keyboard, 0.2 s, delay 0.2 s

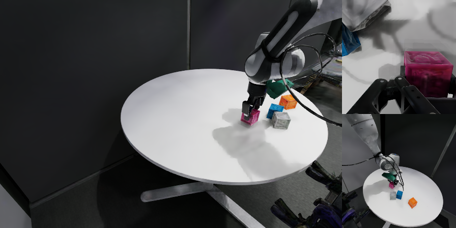R 332 491 688, -1 100 0, -78 -1 -63, 54. Camera 533, -2 56 83, 100 4 0

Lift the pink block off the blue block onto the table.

> f5 x40
